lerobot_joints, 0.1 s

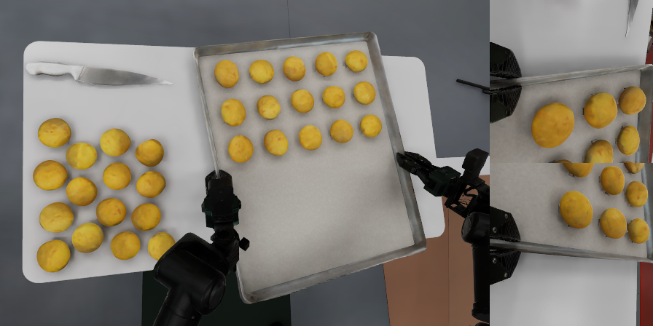R joints -38 -37 12 -35 -13 21 47, 572 -497 24, 62 29 -73, 30 -95 -13, 8. L joints -11 8 -24 -97 46 44 43, 515 74 21, 68 -5 -73, 6 -99 13, 8. Camera 449 196 857, 11 -23 -97, -2 -97 23
{"right_j1.pos": -37.6, "right_j2.pos": -37.5, "right_j3.pos": 11.7, "right_j4.pos": -35.2, "right_j5.pos": -13.1, "right_j6.pos": 21.4, "right_j7.pos": 47.1, "right_grip.pos": 8, "left_j1.pos": -10.5, "left_j2.pos": 8.3, "left_j3.pos": -23.8, "left_j4.pos": -97.4, "left_j5.pos": 46.3, "left_j6.pos": 44.3, "left_j7.pos": 42.6, "left_grip.pos": 9}

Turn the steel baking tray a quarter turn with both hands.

{"right_j1.pos": -36.7, "right_j2.pos": -37.9, "right_j3.pos": 11.4, "right_j4.pos": -37.2, "right_j5.pos": -13.4, "right_j6.pos": 22.8, "right_j7.pos": 46.8, "right_grip.pos": 0, "left_j1.pos": -10.6, "left_j2.pos": 8.5, "left_j3.pos": -23.7, "left_j4.pos": -98.1, "left_j5.pos": 46.9, "left_j6.pos": 44.8, "left_j7.pos": 43.3, "left_grip.pos": 0}
